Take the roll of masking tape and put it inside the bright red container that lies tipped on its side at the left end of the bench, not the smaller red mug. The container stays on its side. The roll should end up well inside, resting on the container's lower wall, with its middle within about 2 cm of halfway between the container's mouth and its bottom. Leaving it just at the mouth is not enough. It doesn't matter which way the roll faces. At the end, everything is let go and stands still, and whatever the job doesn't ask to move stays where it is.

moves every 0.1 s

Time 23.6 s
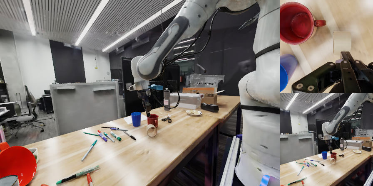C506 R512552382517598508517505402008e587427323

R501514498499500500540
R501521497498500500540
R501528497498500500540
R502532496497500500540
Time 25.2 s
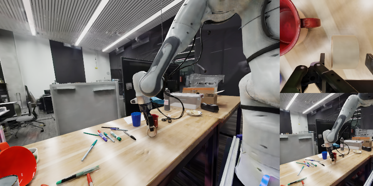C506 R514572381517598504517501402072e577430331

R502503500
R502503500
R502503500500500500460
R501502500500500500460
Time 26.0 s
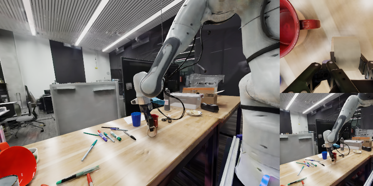C506 R514573381517599504517501401041e576430331

R500500500500499500460
R500500500500499500460
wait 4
R500492500
R500484500
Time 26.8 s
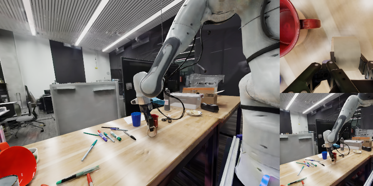C506 R514573381517599504518501402041e577430331

R500467500
R501450500
R502437499
R502431497
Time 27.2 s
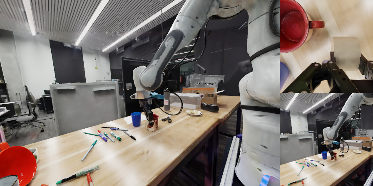C506 R514562383517598506519503402041e582428327

R502447495
R501466493
R501483491497502500490
R501493491496502499490
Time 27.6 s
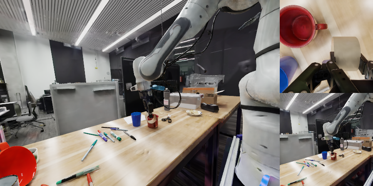C506 R514552383516598508519505402041e588426323

R500496491496502499490
R500496491496502499490
R499495493497501500490
R498495496
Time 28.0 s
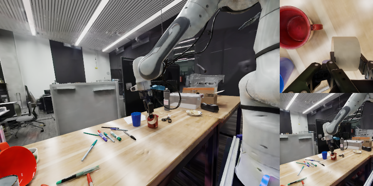C506 R514552381517598505518502402041e588426323

R498496499
R499497500
hold
hold
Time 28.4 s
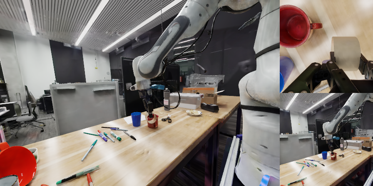C506 R514551381516599504517501402041e588426322

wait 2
R499501499500501500490e499500500
R494501496499504501490e498500501
R487502491498509503490e496501502
R477503486497516505490e493501504
R468504482495523507490e489502506
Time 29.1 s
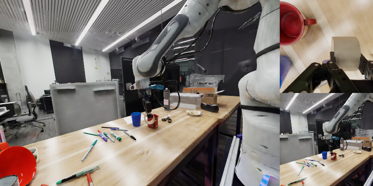C506 R510551378513599499509498400041e588426322

R458505479494529508490e484503508
R451507478492534509490e479505511
R443508477491539509490e475506512
R438509475489543508490e471507513
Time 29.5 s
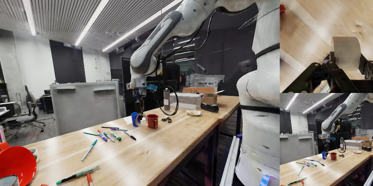C506 R499550370503599488482489402041e586427323

R433508473487547506490e468508513
R430508472484550505490e466510512
R427507471482552504490e464511510
R427506472480554502490e463512508
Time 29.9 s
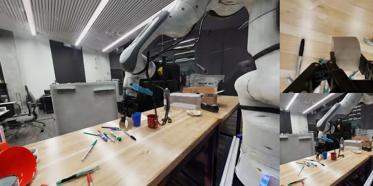C506 R477548357483594472437468430041e579429325

R428506474478555499490e462513505
R430506476476555497490e461514503
R432507478474555495490e461515500
R435508481473554493490e461516498
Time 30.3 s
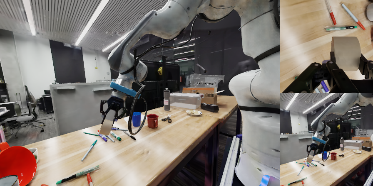C506 R456546346465585460412455483041e571431325

R438509483473552492490e462516496
R442510484473550491490e463517494
R446511485472548490490e465517492
R451512487472545489490e467517491
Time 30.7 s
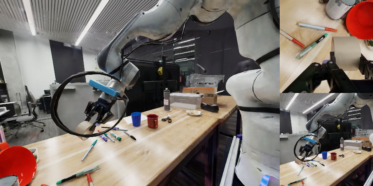C506 R440544338449574456415464538041e563434323

R456513490474542489490e469516490
R461514492476538489490e471516490
R467515494478534490490e474515490
R472516496480530491490e477514490
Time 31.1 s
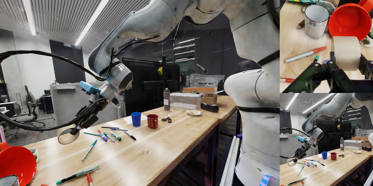C506 R430544333440567456430482569041e558437321

R478516499483525491490e479513491
R483516502487520492490e482511493
R489516505492515493490e486509495
R493516507496510495490e489508497
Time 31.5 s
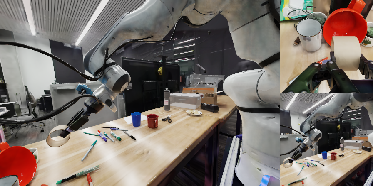C506 R424544330434562457444499583041e554439319

R497516509499507495490
R499515509500506496490
R499515509501505496490
R500515509501505496490
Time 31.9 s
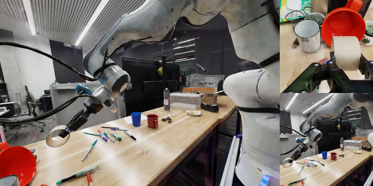C506 R423545331434562458447500585041e554439319

R500514507501504496490
R499510504501502497490
R499505502
hold
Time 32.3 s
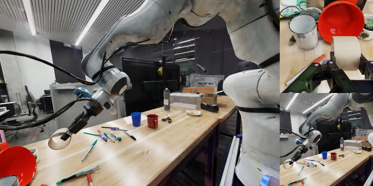C506 R423549332434564461450501586041e552441318

hold
R501498500
R502499500
R502499499
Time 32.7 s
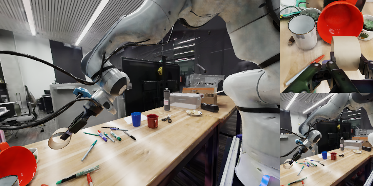C506 R423548332434565461450501586041e552441318

R502500499
R502499499
R502499499
R502499499
